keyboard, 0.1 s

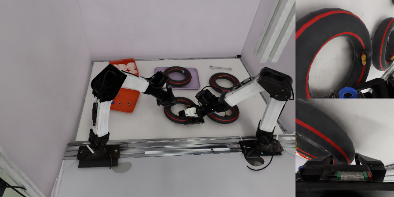R 208 910 745, -65 75 15, 20 35 -91, 43. L 149 855 820, 69 71 15, 72 -70 -2, 19. Camera 939, 0 71 71, 100 0 0

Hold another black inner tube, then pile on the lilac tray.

R> x9 L> d6 f4 w1 x4
